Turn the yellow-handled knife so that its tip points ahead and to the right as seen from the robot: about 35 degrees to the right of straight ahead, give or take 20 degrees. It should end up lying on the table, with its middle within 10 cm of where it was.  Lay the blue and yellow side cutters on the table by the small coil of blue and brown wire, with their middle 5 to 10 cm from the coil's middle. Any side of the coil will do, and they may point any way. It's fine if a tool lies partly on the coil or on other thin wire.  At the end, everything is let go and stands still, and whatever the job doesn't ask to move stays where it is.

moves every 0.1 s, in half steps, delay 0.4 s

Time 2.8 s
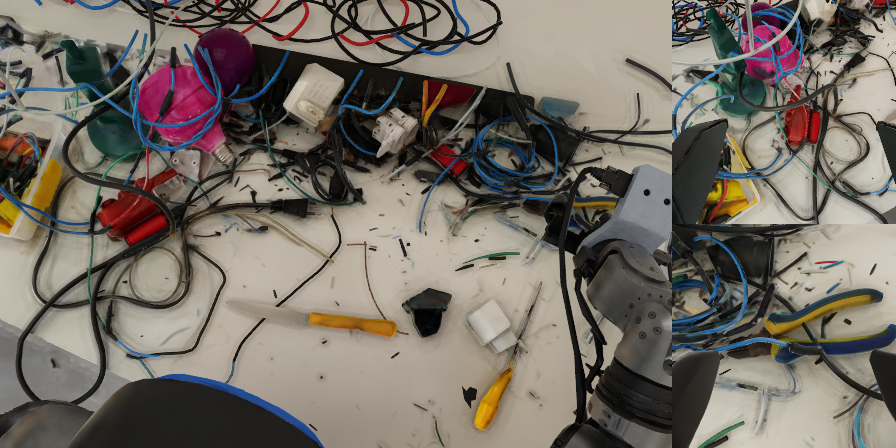C571 R571660308522573565591509459082e554635242 L419620304561558553567497426082e404613244

R500480510e500488512
R496482511e500492508
R496480511
R495480513
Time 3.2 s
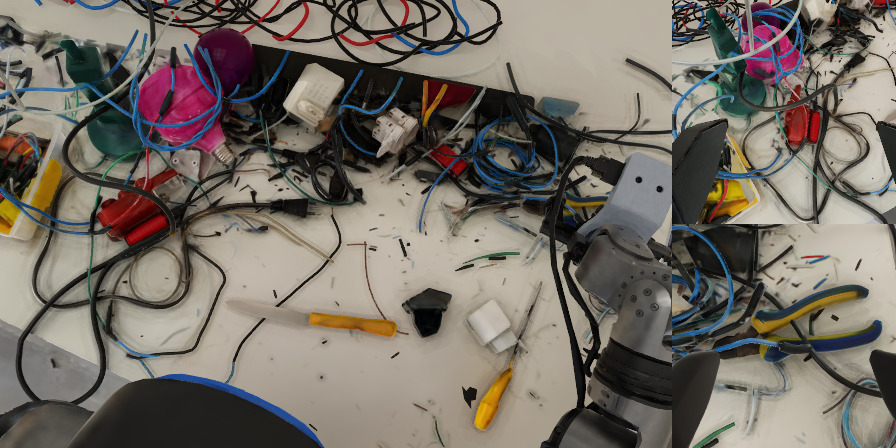C571 R572660308529576558589500454082e554633245 L419620304561558553567497426082e404613244

R495480513
R496486509
R497492505
R498494502
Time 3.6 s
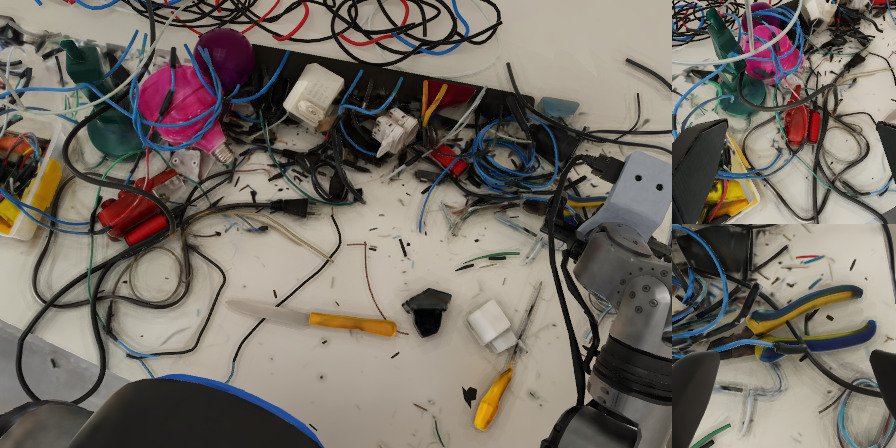C571 R572660308531576557589499454082e554632246 L419620304561558553567497426082e404613244

R500496502
hold
hold
hold
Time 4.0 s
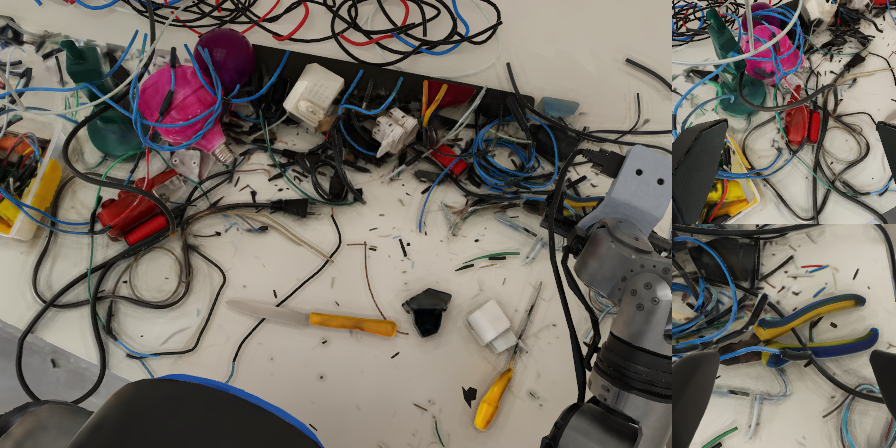C571 R571659310530575559589499455082e554632246 L419620304561558553567497426082e404613244

hold
R505502503501508504467
R509504504504516507467
R514510507507528513478
R516514509509534516494
R516516509512538518500
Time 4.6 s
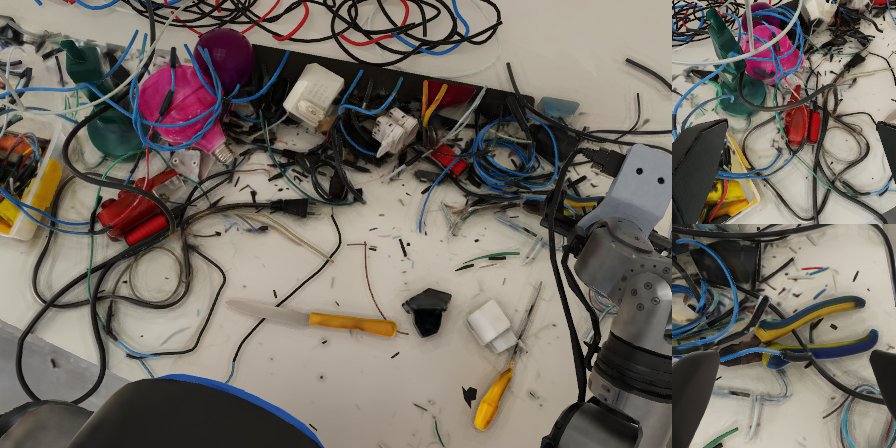C571 R571658310530575559589500455075e554632247 L419620304561558553567497426082e404613244

R520516508512540518500
R520516508512540518495
R522520508510540518495
R522516510511540516500
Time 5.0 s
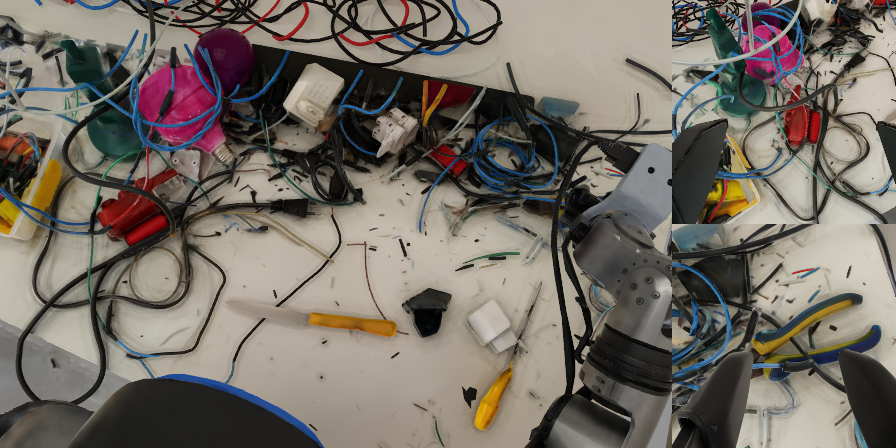C571 R574659311534575557580508441047e552633248 L419620304561558553567497426082e404613244

R520514508509538516500
R513510505506526509500
R511510506506524509500
R511510506506524509500
